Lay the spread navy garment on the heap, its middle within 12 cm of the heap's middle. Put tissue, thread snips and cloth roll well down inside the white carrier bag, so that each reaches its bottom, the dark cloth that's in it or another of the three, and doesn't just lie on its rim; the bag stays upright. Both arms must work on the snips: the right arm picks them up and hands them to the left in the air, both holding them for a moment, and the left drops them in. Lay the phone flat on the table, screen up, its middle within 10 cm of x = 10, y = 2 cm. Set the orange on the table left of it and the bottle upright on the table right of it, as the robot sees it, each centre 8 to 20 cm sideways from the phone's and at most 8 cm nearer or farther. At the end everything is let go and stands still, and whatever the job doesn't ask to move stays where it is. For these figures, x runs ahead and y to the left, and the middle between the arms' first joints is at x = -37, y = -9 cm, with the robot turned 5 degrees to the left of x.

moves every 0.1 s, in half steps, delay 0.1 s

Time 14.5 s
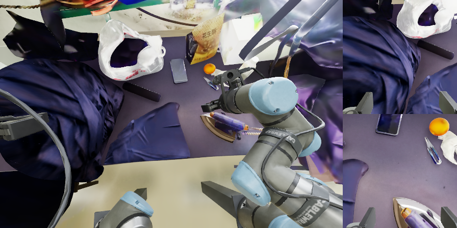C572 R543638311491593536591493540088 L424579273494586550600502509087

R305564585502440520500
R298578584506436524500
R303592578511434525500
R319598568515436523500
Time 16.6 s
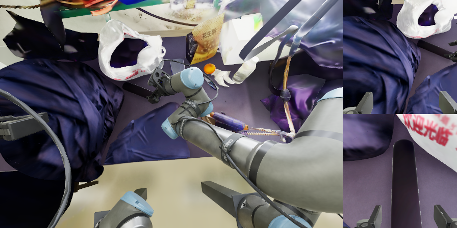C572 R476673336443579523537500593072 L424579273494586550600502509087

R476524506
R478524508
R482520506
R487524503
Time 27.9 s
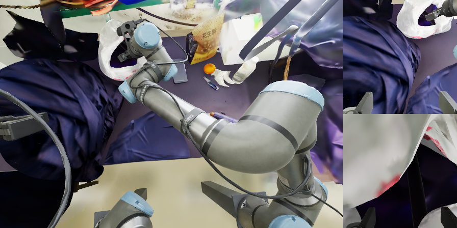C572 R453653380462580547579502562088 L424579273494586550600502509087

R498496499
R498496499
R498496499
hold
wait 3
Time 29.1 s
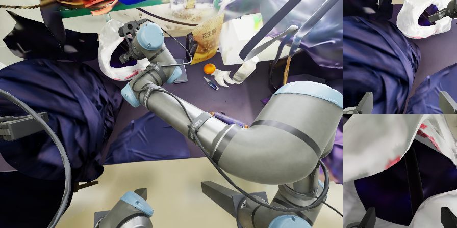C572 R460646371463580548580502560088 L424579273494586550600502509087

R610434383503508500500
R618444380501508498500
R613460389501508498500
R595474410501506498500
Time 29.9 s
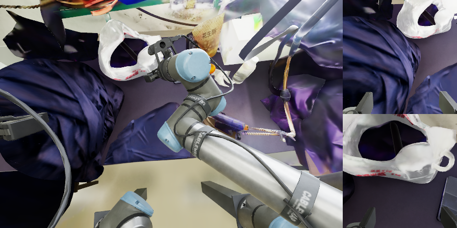C572 R489634342467579551584500555088 L424579273494586550600502509087

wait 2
R516512508498500496500
R562542528493498486500
R630582553485496474500
R695618566475492464500
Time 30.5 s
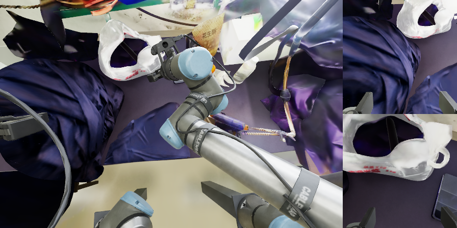C572 R498640347472583548583496556088 L424579273494586550600502509087

R740634559465488461500
R762640538457486464500
R760628513455488473500
R732612490457490483500
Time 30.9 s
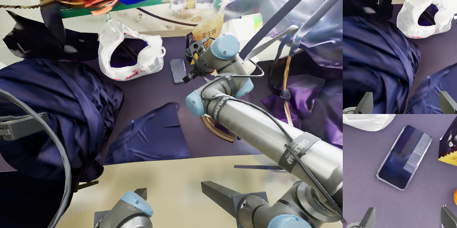C572 R543664354489596524577492564088 L424579273494586550600502509087

R684584479465492489500
R618554481477494496500
R555524491490496500500
R514508499
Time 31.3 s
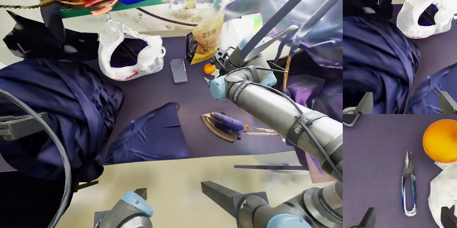C572 R568675351493599508574500567088 L424579273494586550600502509087

hold
hold
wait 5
L499506507497502500500
L498526524494510501500
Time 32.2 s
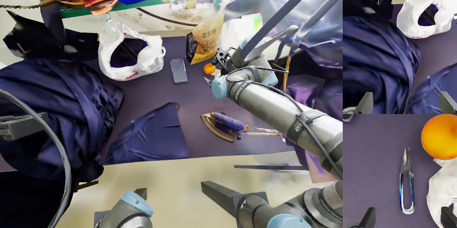C572 R568675351493599508574500568088 L424579273494587550600502509087

L498556550487522503500
L504590576482536503500
L519622596476546506500
L540654611474554507500
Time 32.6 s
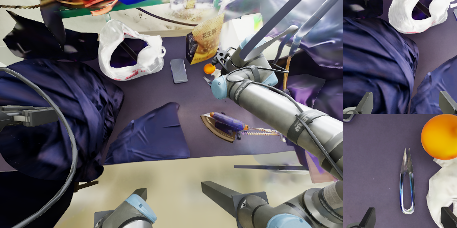C572 R568675351493599508574500568088 L425593285501591541599504490087

L567682613471560510500
L595704608467566512500
L619718591467568514500
L636720568470566514500
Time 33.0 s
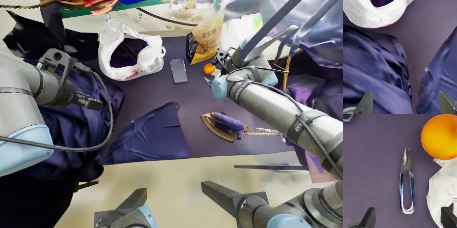C572 R569675351493599508574500568088 L440627305507597521587505451087

L640714541473562514500
L634696517476558514500
L618668499480550515500
L591630490485538511500
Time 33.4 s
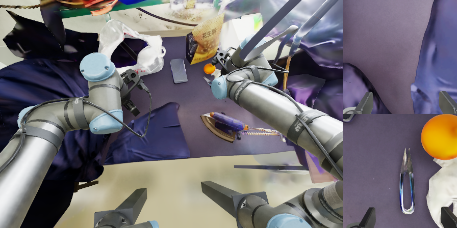C572 R569675351493599508574500568088 L464663310503600504563501422087

L559582489492524506500
L524538494496510502500
L505510497
hold
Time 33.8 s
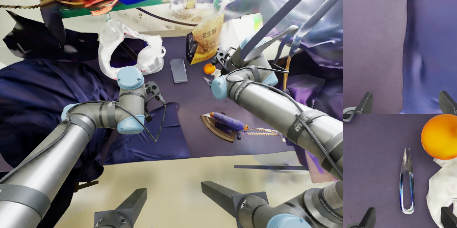C572 R569675351493599508574500568088 L472674308500600500555500416087

hold
hold
L500512500500500500473
L501522498500500500473
L503528500500500500474
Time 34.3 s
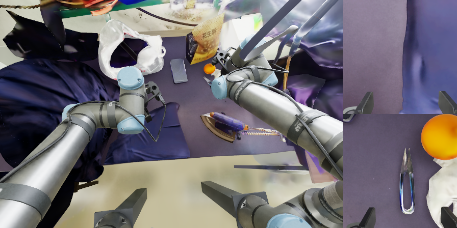C572 R568675351493599508574500568088 L472675308500600500555500416070

L503526500500500500490
L503516500
L501516498
L501516498
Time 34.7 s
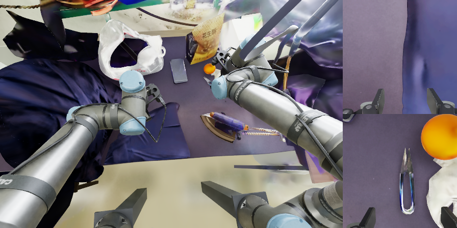C572 R568675351493599508574500568088 L472679308500600500555500416060

L500520500
L500516500
L500514500
L498512499
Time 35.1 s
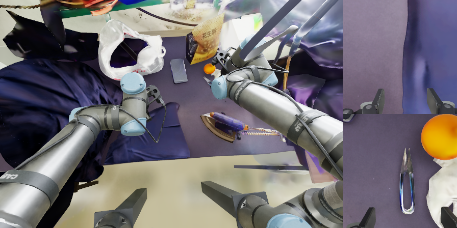C572 R568675351493599508574500568088 L472682308500600500555500416060

L500508500500500500460
L500502500500500500460
L500500500500500500460
L500500500500500500460
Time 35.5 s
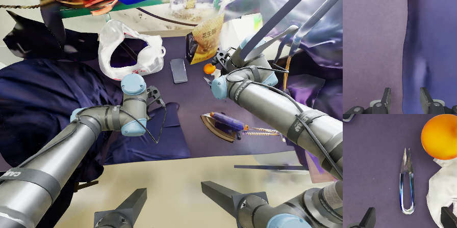C572 R568675351493599508574500568088 L472683308500600500555500416027

L500500500500500500473
L500500500500500500483
L500500500500500500492
L500500500500500500492
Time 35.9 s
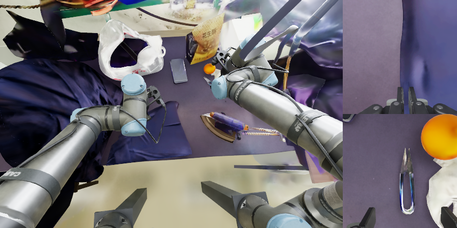C572 R568675351493599508574500568088 L472683308500600500555500416009

L500500500500500500492
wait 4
L500488500
L500476500
L500464500
L499472502
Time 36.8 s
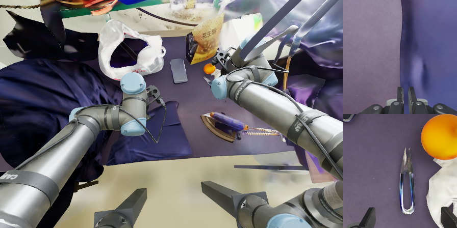C572 R568675351493599508574500568088 L472680308500600500555500416009

L499484502
L499494502
hold
hold
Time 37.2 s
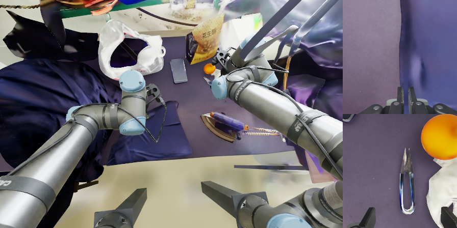C572 R568675351493599508574500568088 L472678308500600500555500416009

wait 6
L499494504
L493476512500498500492
L482448524500494500492
L469416534500488500492
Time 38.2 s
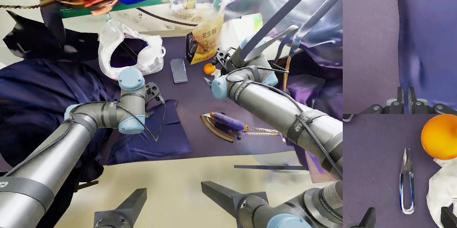C572 R568675351493599508574500568088 L471674310500600500556500417009

L460386539500484500492
L450360539500482500492
L445336532500480500492
L442316520500478500492
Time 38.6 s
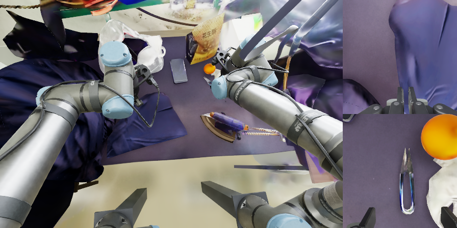C572 R568675351493599508574500568088 L462650317500600500564500423009

L441300503500476500492
L442292483500476500492
L445288462500476500492
L454292443502478501492
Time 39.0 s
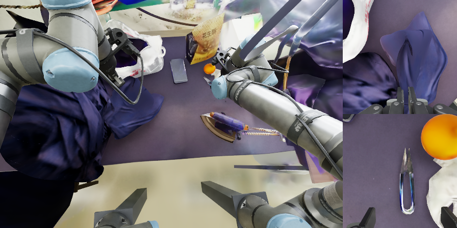C572 R568675351493599508574500568088 L452613315500600499575500434009

L461300428502478501492
L468318416500478500492
L478336411500480500492
L488362412500484500492
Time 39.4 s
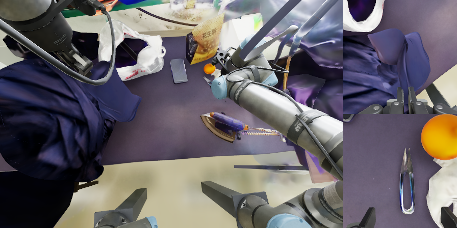C572 R568675351493599508574500568088 L445579301500600500583500444009

L496388421500486500492
L497420438500490500492
L499452460500492500492
L500480482
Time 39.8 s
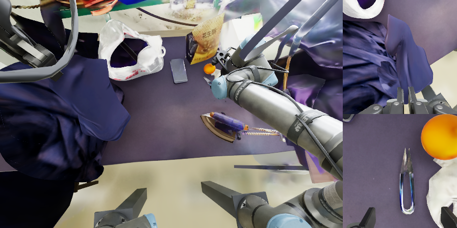C572 R568675351493599508574500568088 L445562289500600500587500450009

L498496496
L499500502
hold
hold
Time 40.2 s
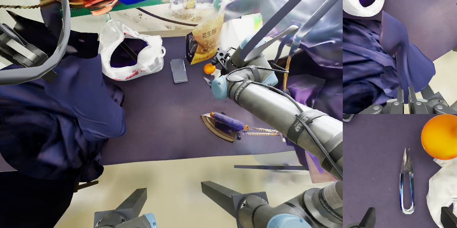C572 R568675351493599508574500568088 L444561288500600500587500451009

hold
hold
hold
hold
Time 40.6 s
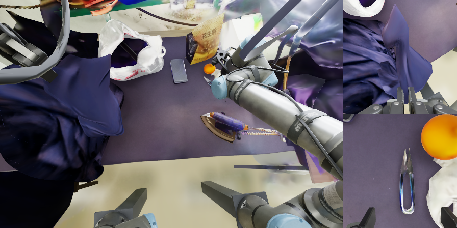C572 R568675351493599508574500568088 L444562288500600500587500451009

hold
L477512518
L409544560500492500492
L310594607500484500492
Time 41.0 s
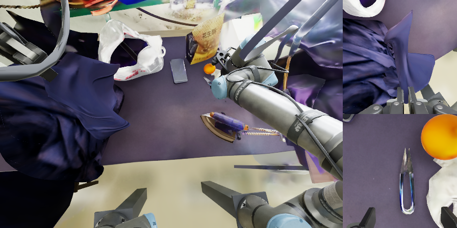C572 R568675351493599508574500568088 L440564292500600500588500452009

L212646622500474500492
L288608576500482500492
L256628547500480500492
L219652516500478500492
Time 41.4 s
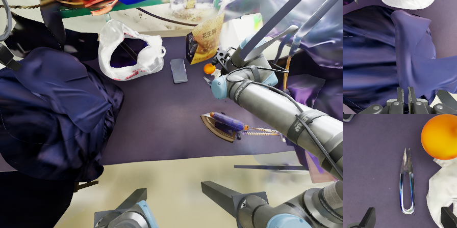C572 R568675351493599508574500568088 L400584308499600500593501463009

L247636511500480500492
L278628477498484499492
L307616460498486499492
L330602460500486500492
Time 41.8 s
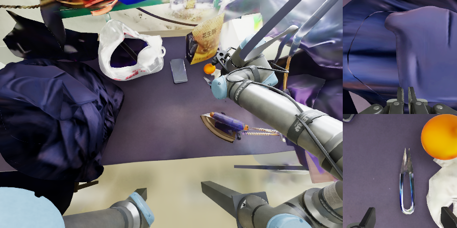C572 R568675351493599508574500568088 L351611307500600500597500475009

L414556472500492500492
L473520488
L478514489
hold
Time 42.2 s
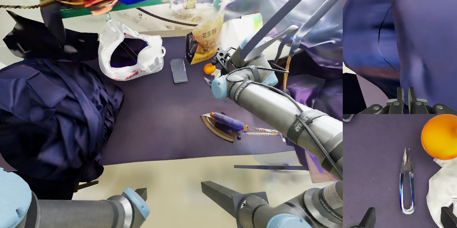C572 R568675351493599508574500568088 L340618303500600500598500479009

hold
hold
L500500500500500500540
L500498500500500500540
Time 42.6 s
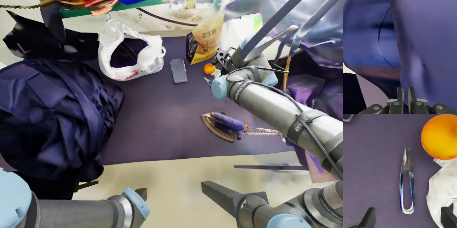C572 R568675351493599508574500568088 L340618303500600500598500478009

L500498500500500500540
L500498500500500500539
L500498500500500500527
L500498500500500500514
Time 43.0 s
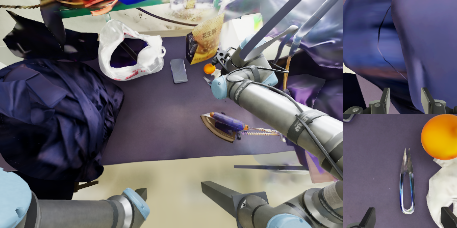C572 R568675351493599508574500568088 L340618303500600500598500478058

hold
hold
hold
hold
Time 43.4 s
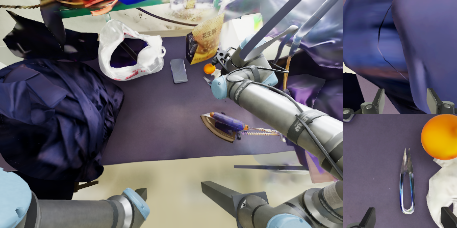C572 R568675351493599508574500568088 L340618303500600500598500478060

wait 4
L500488500
L500476500
L500468500
L500468500
L500468500
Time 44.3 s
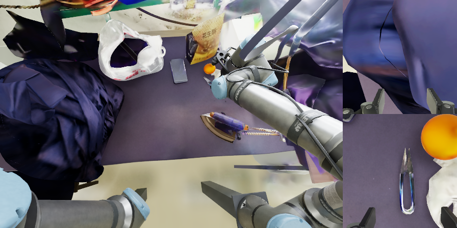C572 R568675351493599508574500568088 L340613303500600500598500478060

L500466500
L500468500
L500468500
L500478500
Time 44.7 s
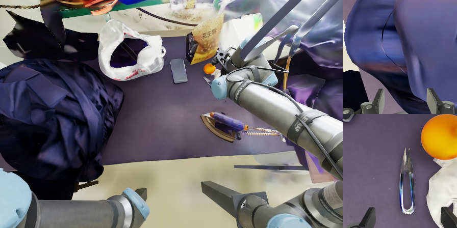C572 R568675351493599508574500568088 L340607303500600500598500478060

L499492502
L499502502
hold
hold
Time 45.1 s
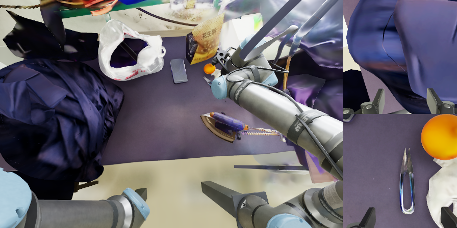C572 R568675351493599508574500568088 L340606303500600500598500478060

L500504500
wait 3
L507496501
L530480507500494503500
L564456511501486506500
L598432514501478508500
L623418511501472511500
L640410507503468513500
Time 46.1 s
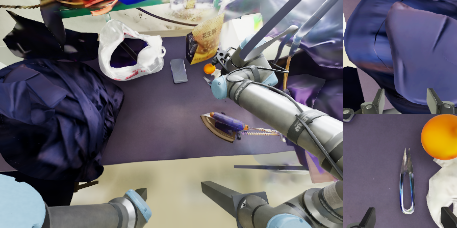C572 R568675351493599508574500568088 L355596305496600500599504490060

L649404499506466515500
L650406489507466514500
L644412480507468514500
L631422474508470512500
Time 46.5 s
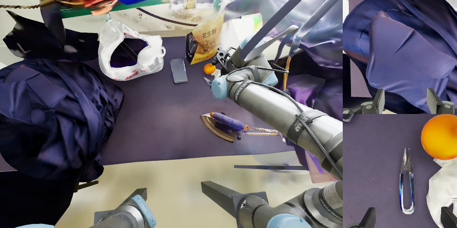C572 R568675351493599508574500568088 L381579304487599501598513512060

L610434471508474512500
L584450474508480509500
L552468481505488504500
L525486489
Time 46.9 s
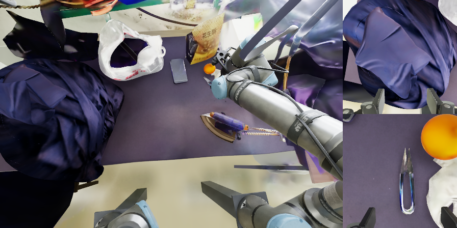C572 R568675351493599508574500568088 L398570300481598503595518525060

L507494498
L503496500
L503496500
hold
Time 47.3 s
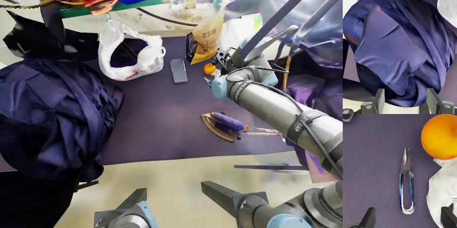C572 R568675351493599508574500568088 L398569300481598503595517526060

hold
R500500500500500500460
R500500500500500500460
R500500500500500500460
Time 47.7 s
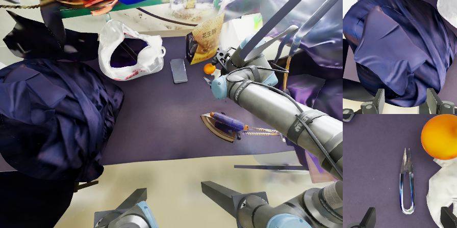C572 R568675351493599508574500568071 L399569300481598504595517526060

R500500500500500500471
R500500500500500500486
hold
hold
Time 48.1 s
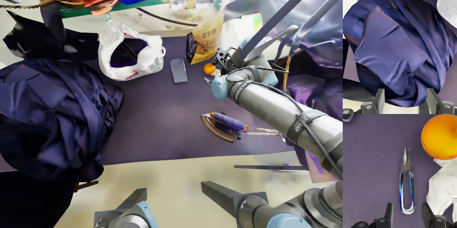C572 R568675351493599508574500568042 L399569300481598504595517526060

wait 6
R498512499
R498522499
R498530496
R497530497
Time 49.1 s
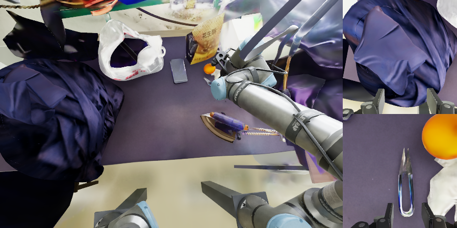C572 R569678351493599508574500568042 L399569300481598504595517526060

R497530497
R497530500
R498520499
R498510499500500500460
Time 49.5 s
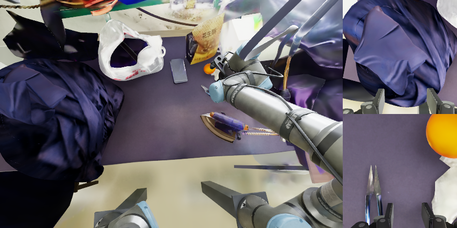C572 R568683351493599508574500568042 L399569300481598504595517526060

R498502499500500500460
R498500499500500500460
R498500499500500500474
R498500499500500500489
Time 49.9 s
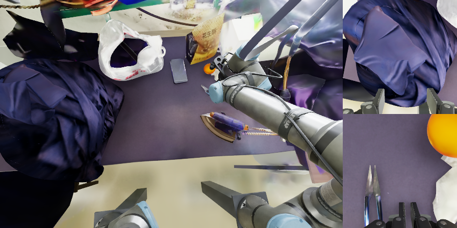C572 R568683351493599508574500568001 L399569300481598504595517526060

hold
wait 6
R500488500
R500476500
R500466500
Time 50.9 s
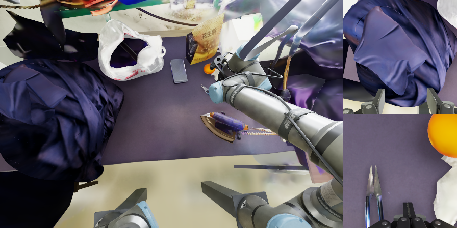C572 R568682351493599508574500568001 L399569300481598504595517526060

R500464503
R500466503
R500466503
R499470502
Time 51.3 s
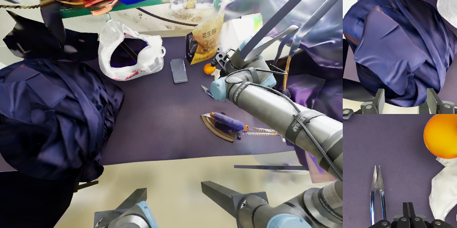C572 R568676351493599508574500568001 L399569300481598504595517526060

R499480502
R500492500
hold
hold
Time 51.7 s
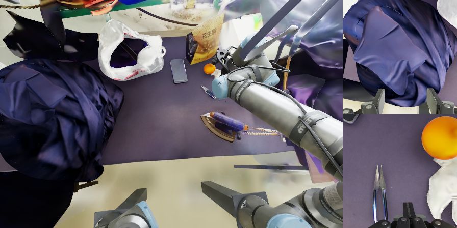C572 R568673351493599508574500568001 L399569300481598504595517526060

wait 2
R498502490500500500540
R494506479500500500540
R492508470500500500540
R490508468500500500540
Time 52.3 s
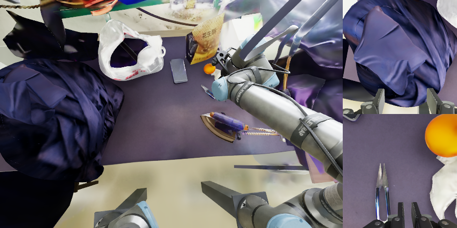C572 R567674348493599508574500568026 L399569300481598504595517526060

R490508468500502500535
R490508471500502500523
R492514472500500500511
R492518475
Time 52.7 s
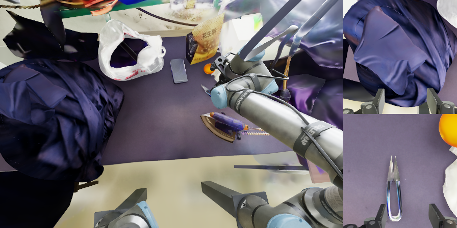C572 R566676343493599508574500567061 L399569300481598504595517526060

R494522476
R494522479
R493520481
R495514488
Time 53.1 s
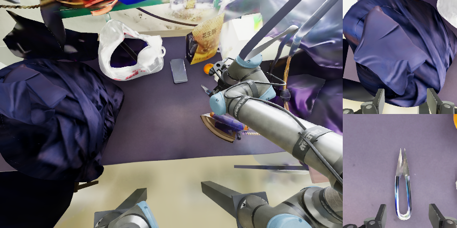C572 R565680339493599508574500567061 L399569300481598504595517526060

R498514493
R501518498
R501524498
R500518500
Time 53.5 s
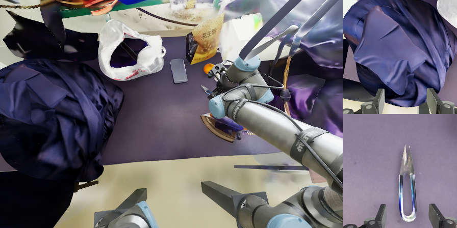C572 R564682338493599508574500567061 L399569300481598504595517526060

R500510500498502499460
R500504500498502499460
R500502500500500500460
R500502500500500500460
